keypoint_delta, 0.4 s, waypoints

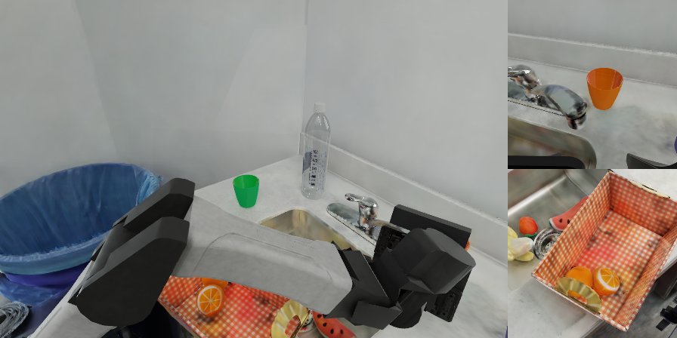R 268 426 340, 62 35 70, 75 -2 -66, 74. Camera 515, -2 49 87, 100 4 0

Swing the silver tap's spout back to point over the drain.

R509486548486484507489488525
